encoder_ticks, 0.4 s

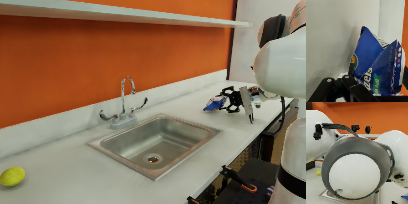R joints -71 67 6 -67 77 116 -39, 492 -638 169, 92 16 -36, 36 2 93, 69. Camera -19 498 526, 63 -72 -29, -75 -66 0
1239,2806,2115,1290,2928,3371,1607,69

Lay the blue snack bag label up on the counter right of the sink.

1212,2796,2112,1263,2928,3352,1583,68
